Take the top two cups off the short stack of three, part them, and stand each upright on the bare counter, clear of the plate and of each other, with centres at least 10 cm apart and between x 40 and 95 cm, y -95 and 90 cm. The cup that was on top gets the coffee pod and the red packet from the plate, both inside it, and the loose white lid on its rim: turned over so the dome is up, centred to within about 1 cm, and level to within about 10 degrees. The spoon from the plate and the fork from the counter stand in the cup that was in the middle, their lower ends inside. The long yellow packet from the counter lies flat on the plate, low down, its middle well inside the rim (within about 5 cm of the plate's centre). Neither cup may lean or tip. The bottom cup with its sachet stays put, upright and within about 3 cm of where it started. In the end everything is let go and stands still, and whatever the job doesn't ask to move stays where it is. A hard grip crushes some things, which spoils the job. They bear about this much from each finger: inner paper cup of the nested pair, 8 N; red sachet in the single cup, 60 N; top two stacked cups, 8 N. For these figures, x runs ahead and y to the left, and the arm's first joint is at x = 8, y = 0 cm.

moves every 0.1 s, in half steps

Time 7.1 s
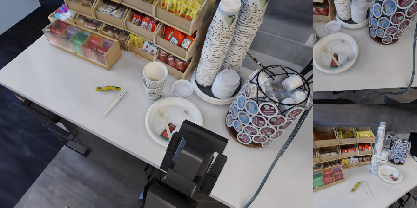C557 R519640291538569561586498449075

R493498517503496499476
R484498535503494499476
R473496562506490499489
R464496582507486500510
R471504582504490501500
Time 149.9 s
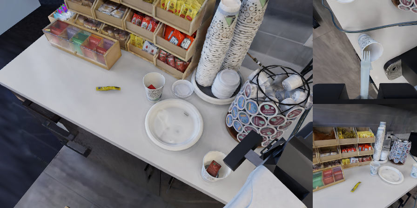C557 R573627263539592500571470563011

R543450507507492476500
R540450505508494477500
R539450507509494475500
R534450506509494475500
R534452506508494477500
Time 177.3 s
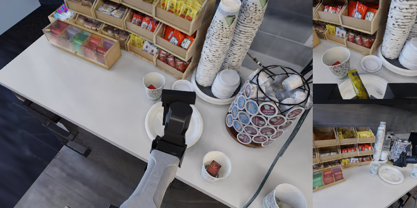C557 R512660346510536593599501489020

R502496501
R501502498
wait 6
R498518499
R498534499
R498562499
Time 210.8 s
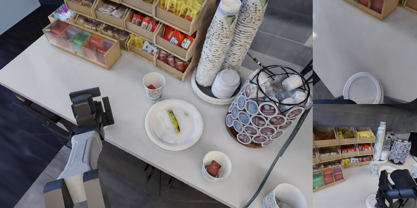C557 R439682349480562576597500525074

R501532491
R501536488
R502540487
R502544482494500498500
R503542481492500497500
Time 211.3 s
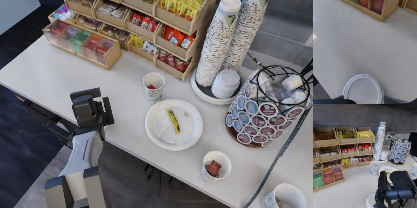C557 R439683350480560577597500524074

R503536481492498497500
R502530482492498497500
R502526482494498498500
R502528482494498498500
R501526484494498498500
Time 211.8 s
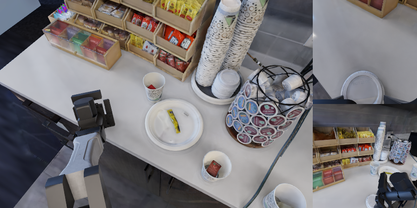C557 R439685349481561577597500524074

R501516488
R501516488494498498500
R501516488494498498500
R501514488494498498500
R501514488494500498500
R502514489494500498500
R502514489494500498500
R502514489494500498500
R502514489494500498500
R502514489494500498500
R502512489
R502512489
R501512491
R501512491
R501504491
R501494491
R501492488
R499490487
R499490487
R499490487
R499490487
R498490489
R499490487
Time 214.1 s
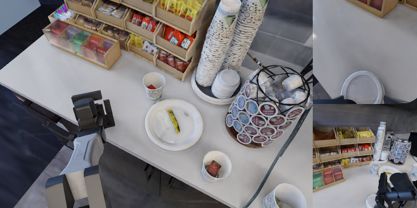C557 R439686349481561577597501524074

R499490487
R498490489
R498490489
R498484489
R498480489498498499500
R498476489
R497472491
R497472491
R497472491
R498472492
R500472493
R499472494
R499472494
R499472494
R499472494
R499466494503500499500
R499460494
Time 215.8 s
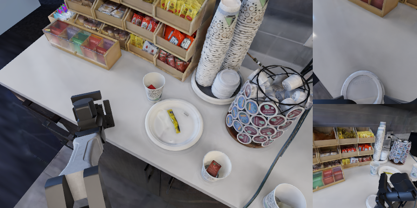C557 R439686349481561577597501524074

R498456496
R499450497506500502500
R500450500506500502500
R501450503509500501500
R501450506509500501500
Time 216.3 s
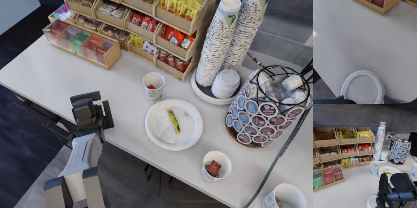C557 R439686347480563575597500525074

R501448506509500501500
R501448506509500501500
R500448507509500501500
R501450510511500502500
R498452518514500504500
R496452524517500504500
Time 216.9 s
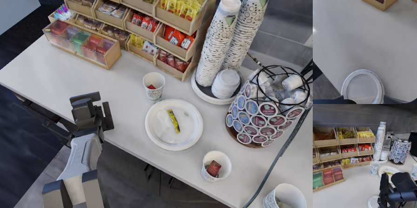C557 R439685345481565573597500525074

R495456526517500504500
R496464524515500503500
R497472522512500503500
R497478519511500502500
R498482518509500501500
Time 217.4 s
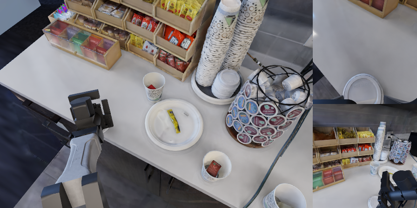C557 R439681346480562576597500525074

R498486513506500502500
R499488512
R500492507
R500492507
R501496506
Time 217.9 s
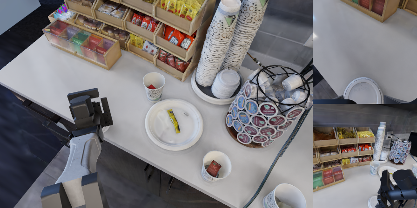C557 R439680348480560577597500525074

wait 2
R501506496
R501506496
R502506497
R502506497
R499506497
R499506497
R502512494
R502518489
R503524485497498498500
R503532481
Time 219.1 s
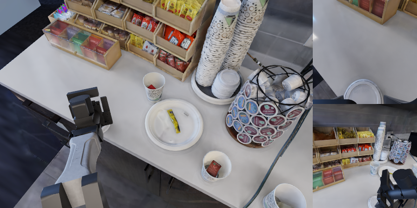C557 R438679348480559578597500525074

R504534479494498498500
R504534479494498498500
R505530482
R504532479494498498500
R502530479494498498500
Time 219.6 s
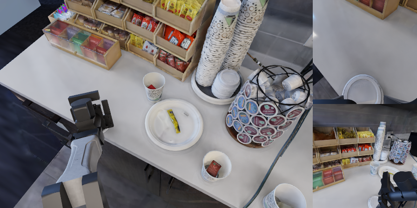C557 R439682346480561577597500526074

R502528479494498498500
R502532479494498498500
R503532478494498498500
R502528482
R503522485
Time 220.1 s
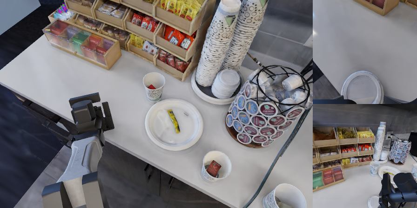C557 R440684345480562576597499526074

R501518488
R502518487
R501520488
R501516488
R500510493
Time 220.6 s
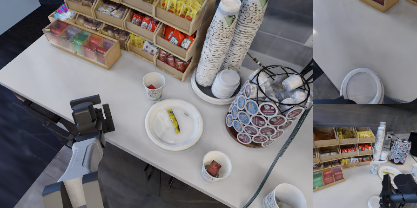C557 R440686344480563575597499526074

R499504497
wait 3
R494500498
R488500497499498502500
R491500496
R491500496
R492504497
R491508499
R491512499
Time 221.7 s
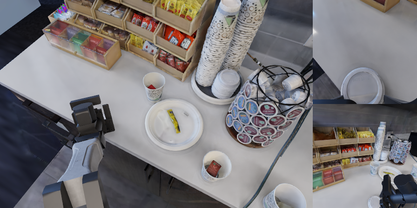C557 R440686344480563575596500526074

R491514499
R492516497
R493516496
R493518496
R493518496
R494518494
R494518494
R494516494
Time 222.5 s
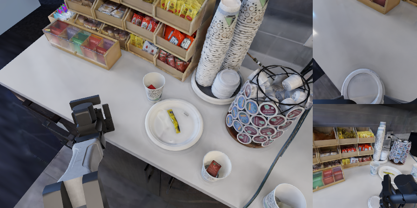C557 R439686344479562576596500527074

R495516497
R497514498
R499512497
R500508500
hold
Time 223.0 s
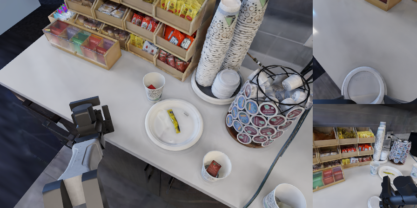C557 R439688343479563575596500527074

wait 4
R500498500500500500495
R500498500502500501495
R500498500500500500495
R500498500500500500495
R500498500500500500495
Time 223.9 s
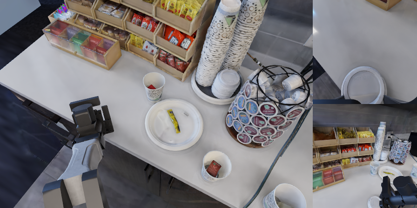C557 R439688343479563575596500527069

R500498500500500500508
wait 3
R501486503503500502500
R499472504506500502500
R498448506512500503500
R499424509517500504500
R506400506520502506500
R511378505524504507500
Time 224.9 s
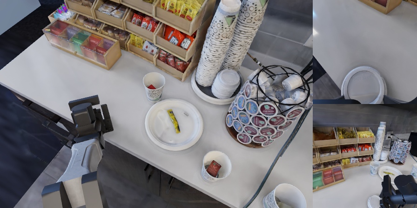C557 R438684344478561577596500527070

R536386486520512506500
R562412469514520504500
R571444463506524502500
R586460461500528500500
R598462462498534499500
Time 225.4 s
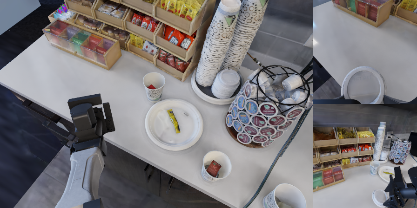C557 R444672339481555581598502521070

R607458451498536499500
R589460461499532497500
R588460458499532497500
R589466454498532496500
R602470441495534497500
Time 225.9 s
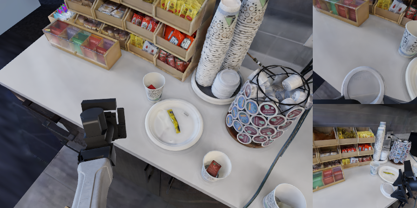C557 R457667333493555583600503506070

R588474451495530497500
R590470452497532498500
R588472448495532497500
R598474436492534497500
R584476446495530497500
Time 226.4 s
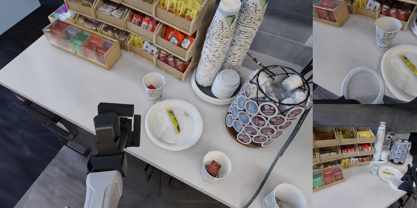C557 R471662327506556582600503491070

R586476444495530497500
R585478441493530496500
R598478433492534497500
R582480442493530496500
R582480439493530496500
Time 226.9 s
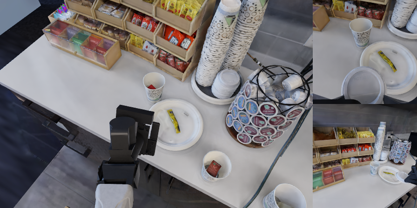C557 R484658320518557580597503476070

R581480436492530497500
R593480430491534499500
R580482438492530497500
R574478439494528498500
R576476438494528498500
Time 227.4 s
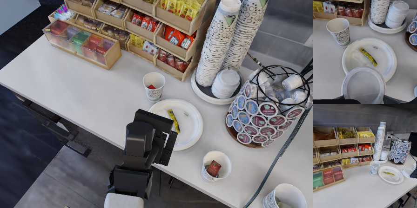C557 R497656313529560575593502462070

R587470431494532498500
R572468443497526498500
R567462446498526496500
R565458450499524497500
R569452450501524496500
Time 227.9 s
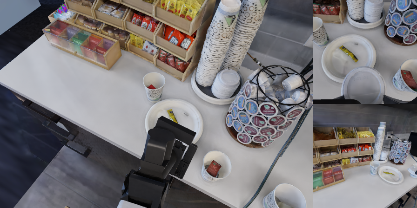C557 R509655304539564566586501448070

R566448452502524494500
R546452464502516494500
R536456468502514494500
R536460468501512496500
R536462468502512494500
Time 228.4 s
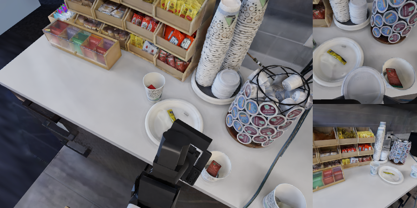C557 R517653300545564562581501441070

R533460472502512494500
R528462473502510494500
R527460475502508494500
R528460476503510495500
R527462475502508494500
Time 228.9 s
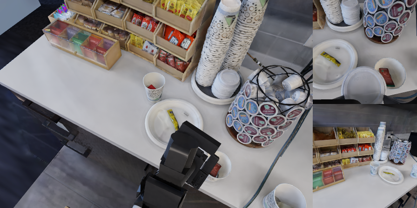C557 R520652298548565560578501437070

R521464480502506494500
R515466481502504494500
R511466483502504494500
R511468483502504494500
R513468485503504492500
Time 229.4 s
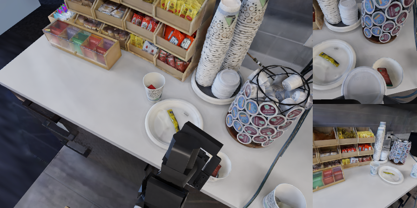C557 R521651297548565559577501436070

R513466485503504492500
R511468488504502493500
R508476491502502494500
R506490494
R503504495
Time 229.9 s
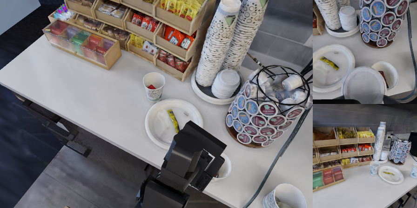C557 R522646296550562560577501436070

R502508494
R502508497
R501506498
R500506500
R500506500
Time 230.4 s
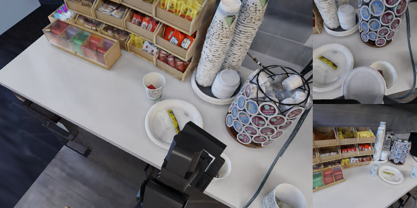C557 R523646296551562559576499435070

R499506502
R499506502
R499506502
R499506502
R499504502
R499504502
R499506502
R499504502
R499504502
R499504502
R514510500
R529516500
R549522502
R563524503
R563522511506494499500
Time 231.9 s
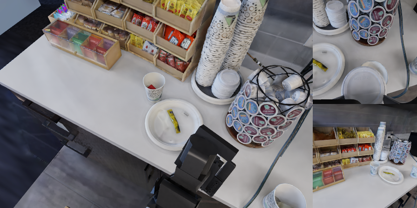C557 R531651293553565554573498432070

R557518516507490500500
R540512520508488498500
R530510520508488498500
R524508521509488497500
R517504518508490498500
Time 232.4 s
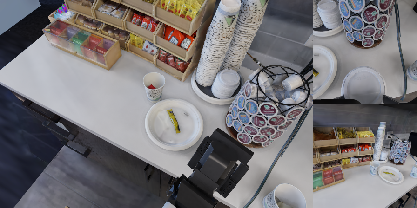C557 R539654294553564556574498432070

R512510515506492499500
R504516512506492499500
R501512513506492499500
R501516510506494499500
R502514511506494499500
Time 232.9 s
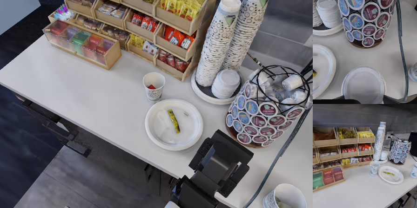C557 R540657294552564556574498433070

R502512511506494499500
R502514511506494499500
R502514511506494499500
R502514511506494499500
R502508511506494499500
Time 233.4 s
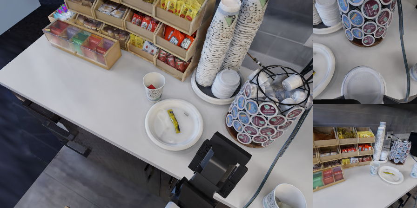C557 R540659294552564556574498433070

R502504511507494500500
R502500511507494500500
R502502508504494501500
R500502507
R498502506
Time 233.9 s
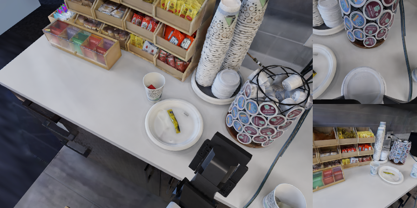C557 R540660295551563559576500435070

hold
hold
hold
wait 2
R501500498500502500514
R501500498500502500505
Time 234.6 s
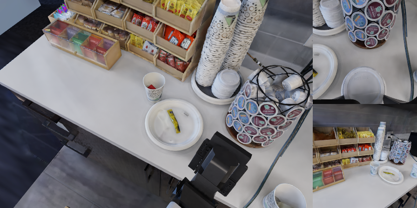C557 R540660296550563560576500436073

hold
hold
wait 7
R499488497504500498500
R498478499505500496500
R498460496510500492500
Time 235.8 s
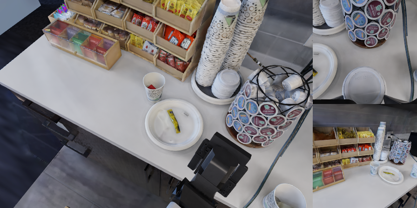C557 R540660296550563559576500436074

R496440495515500488500
R491416489517500485500
R487400484517500485500
R470402463507500493500
R453410444495500504500
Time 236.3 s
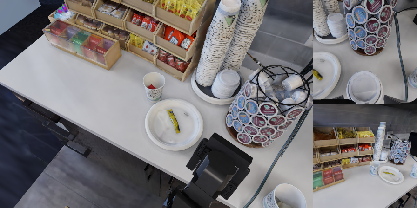C557 R537649293554556564576500436074

R447420438488500511500
R447430438487500513500
R459458451488500511500
R468482462489500509500
R477492473491500506500
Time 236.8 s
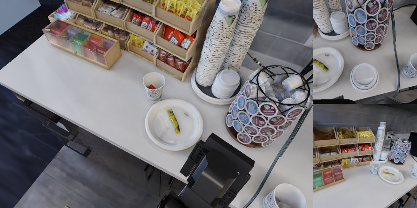C557 R532641286551561560576500435074

R483486482495500504500
R489478488
R493476493
R496478495
R497486498
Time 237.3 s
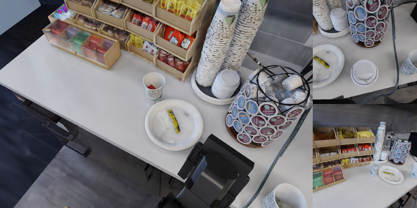C557 R530639284550563559576500435074

R498496499
hold
hold
hold
hold
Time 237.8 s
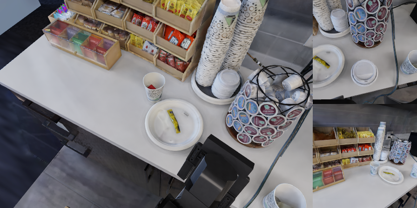C557 R530638284550563560576500435074

hold
hold
hold
hold
hold
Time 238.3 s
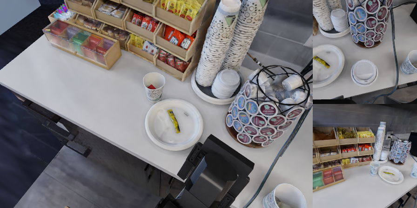C557 R530638284550563560576500435074

hold
hold
hold
hold
hold
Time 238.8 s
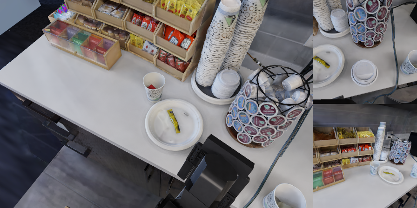C557 R530638284550563560576500435074

done
